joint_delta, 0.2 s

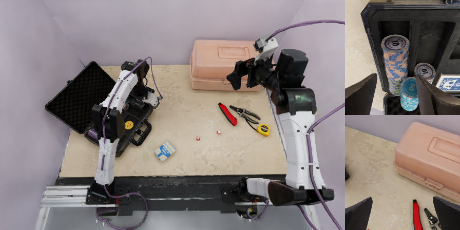R joints 0 77 98 -44 -23 -9, 374 -240 394, 85 39 -37, 42 -91 0, 90. L joints -17 138 135 -87 -1 103, 462 199 95, 0 1 -100, -86 51 1, 58. Camera -83 7 925, 47 0 -88, -1 -100 -1

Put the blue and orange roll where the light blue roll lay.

L500502478519501499490
